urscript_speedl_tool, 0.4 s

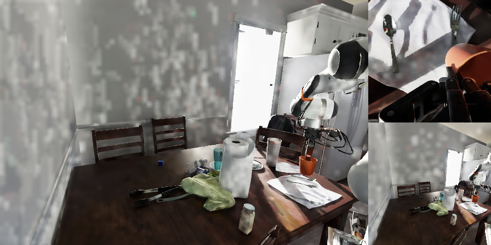R 670 379 887, -4 99 -10, -57 -10 -81, 4. Camera 588, 1 22 98, 100 -3 0

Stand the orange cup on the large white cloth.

speedl(in_tool([0.016, -0.069, 0.186, -0.02, -0.01, 0.01]), a=5)
rq_move(255)
